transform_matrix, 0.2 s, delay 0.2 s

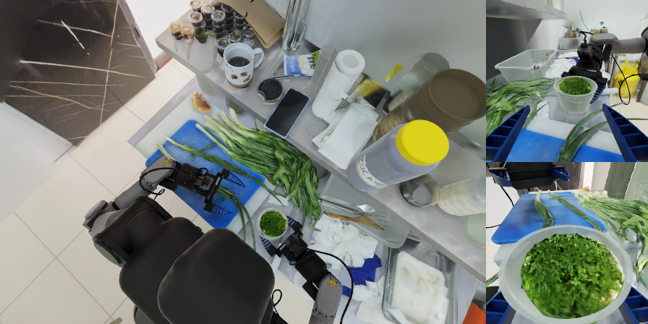R 254 -60 47, 17 94 -29, 98 -17 0, 97. L 235 97 137, 26 -96 -9, -97 -26 0, 101. Camera 139 -13 1014, 24 19 -95, 63 -78 0
right matrix: 0.052 0.985 0.167 0.254 0.290 -0.175 0.941 -0.060 0.956 -0.001 -0.295 0.047; gripper: 0.097
left matrix: 0.021 -0.966 0.256 0.235 -0.091 -0.257 -0.962 0.097 0.996 -0.003 -0.093 0.137; gripper: 0.101

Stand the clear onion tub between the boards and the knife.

right matrix: 0.049 0.985 0.163 0.253 0.288 -0.170 0.942 -0.059 0.956 0.001 -0.292 0.042; gripper: 0.056
left matrix: 0.027 -0.960 0.280 0.234 -0.098 -0.281 -0.955 0.103 0.995 -0.002 -0.102 0.139; gripper: 0.102
